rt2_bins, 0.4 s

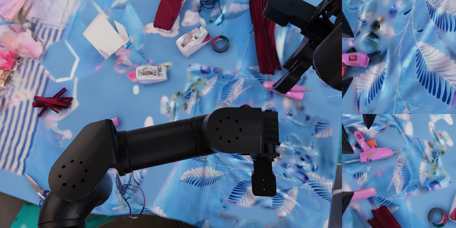R 558 -99 201, -6 30 -95, 87 -45 -20, 58. L 421 -34 63, 15 -2 -99, -1 100 -2, 58. Camera 310 2 852, 23 25 -94, 5 -97 -24

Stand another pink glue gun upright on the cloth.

0 128 128 128 128 128 128 118 131 129 99 129 128 128 123
